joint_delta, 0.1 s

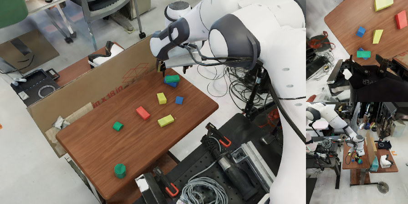R joints -11 45 -6 -97 5 144 9, 644 -194 73, 1 -1 -100, 47 88 -1, 88. Camera 52 404 972, 47 -38 -79, -63 -77 0

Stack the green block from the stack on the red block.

R498511501523511481511501
